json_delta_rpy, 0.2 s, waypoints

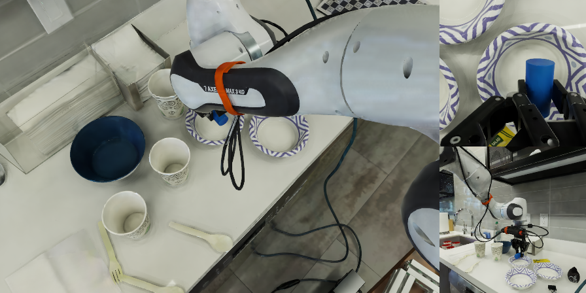R 641 -31 71, -1 0 -100, 0 100 0, 30. Camera 277 239 759, 36 -28 -89, -62 -79 0

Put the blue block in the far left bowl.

{"arm": {"position": {"x": 2.7, "y": 0.4, "z": -5.9}, "rotation": {"roll": 0.1, "pitch": -0.1, "yaw": 0.2}, "grip": 0.00}}
